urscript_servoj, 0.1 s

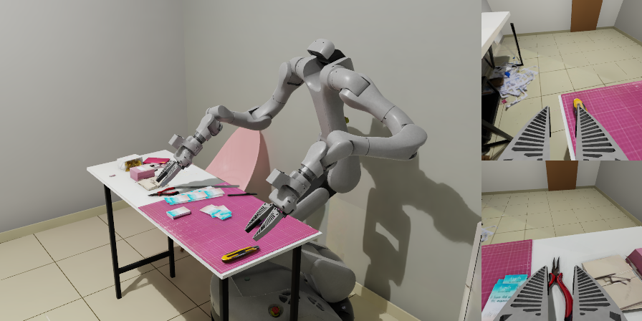R joints -57 -30 -16 -109 57 -60 -33, 653 -199 59, 73 9 -68, 12 -99 0, 47. L joints 113 52 -39 -126 -77 48 21, 486 467 119, 74 6 -66, 9 -100 0, 47. Camera 982 1679 841, -33 -88 -34, -94 35 0
servoj([-0.9933, -0.5182, -0.2759, -1.8980, 0.9976, -1.0517, -0.5707]) # right
rq_move(155) # right
servoj([1.9642, 0.9103, -0.6847, -2.1996, -1.3408, 0.8377, 0.3729]) # left
rq_move(155) # left

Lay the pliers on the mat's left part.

servoj([-1.0089, -0.5029, -0.2841, -1.9095, 0.9862, -1.0369, -0.5909]) # right
rq_move(156) # right
rq_move(153) # left
